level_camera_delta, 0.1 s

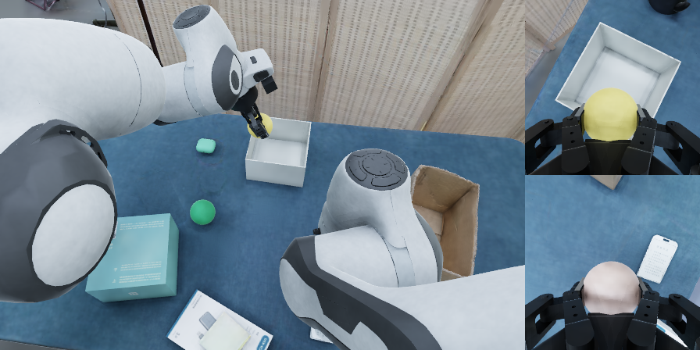R 128 644 216, 0 100 -1, 15 -1 -99, 51. L -12 625 560, 33 94 11, 30 1 -95, 50. Camera 785, -1 84 55, 100 1 0

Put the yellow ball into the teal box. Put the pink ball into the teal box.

R500500500500500500460 L558490510501497493460
